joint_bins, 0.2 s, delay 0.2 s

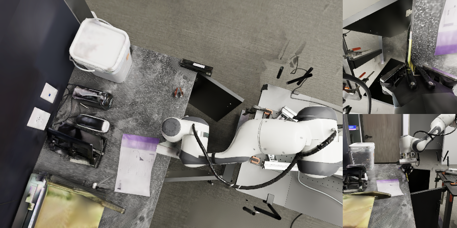R joints 17 47 -4 -81 4 124 96, 688 176 14, -9 -1 -100, 99 10 -9, 11. Camera 676 287 1235, 6 -17 -98, -94 -35 0

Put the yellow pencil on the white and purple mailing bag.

128 127 128 126 128 129 128 0
